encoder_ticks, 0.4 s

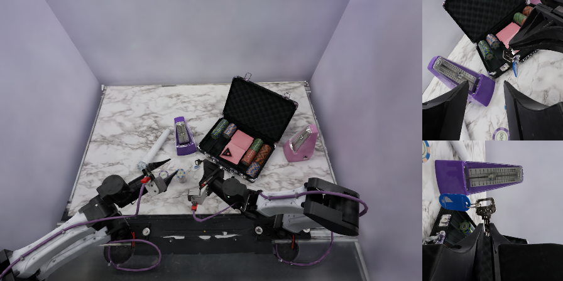R joints 68 75 17 50 22 -78, 216 -16 152, 68 72 -15, 22 -1 97, 7. L joints -51 25 17 6 5 31, 180 96 211, 56 -83 -6, -73 -46 -50, 44. Camera -124 -47 905, 50 1 -86, -2 -100 -2
2822,2898,2239,2611,2299,1160,7,1473,2330,2243,2111,2106,2395,44

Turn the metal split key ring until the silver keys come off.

2811,2947,2198,2912,2231,984,0,1490,2458,2237,2280,2224,2525,43
